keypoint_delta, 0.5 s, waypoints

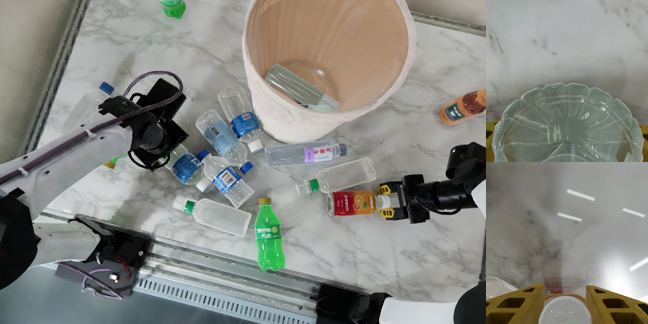R 324 732 27, -47 88 -6, 10 -1 -99, 28. L -182 738 153, 1 100 1, 69 -1 73, 60. Camera 759, 0 99 16, 100 0 0

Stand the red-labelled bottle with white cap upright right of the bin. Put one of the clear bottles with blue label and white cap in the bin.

R496433510536514506561526530 L503423502499497501507501511
